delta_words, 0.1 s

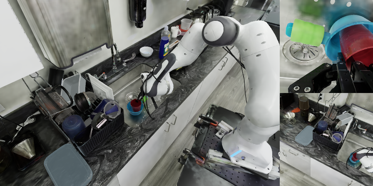R -16 841 741, -43 90 5, -35 -11 -93, 6. Camera 784, 0 72 69, 100 0 0

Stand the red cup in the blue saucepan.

R left 6 down 2 away 4 tipaway 1 tipleft 1 close 5
